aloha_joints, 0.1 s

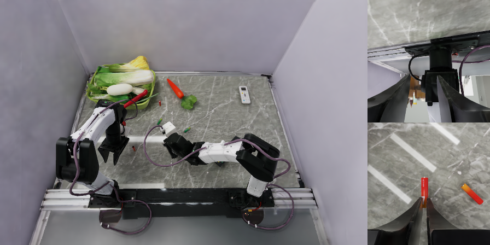R joints 62 101 52 7 17 16, 232 61 48, 59 51 -63, 65 -76 -1, 9. L joints -7 88 64 -87 -4 8, 142 307 121, -34 11 -93, -28 -96 -1, 41. Camera -181 20 953, 52 -3 -85, -1 -100 2
[-0.119, 1.543, 1.112, -1.515, -0.070, 0.141, 0.45, 1.088, 1.769, 0.903, 0.130, 0.299, 0.271, 0.10]

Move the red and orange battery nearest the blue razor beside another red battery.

[-0.119, 1.543, 1.112, -1.515, -0.070, 0.141, 0.45, 1.087, 1.830, 0.868, 0.205, 0.297, 0.270, 0.00]
